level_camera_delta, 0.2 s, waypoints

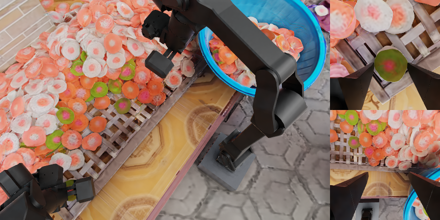R 16 469 369, -14 97 21, 56 -10 82, 75. L -293 667 23, -7 97 23, 97 1 23, 60. Camera 696, 0 92 40, 100 0 0

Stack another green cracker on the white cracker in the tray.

R411530459494447494501 L501505499499500501514
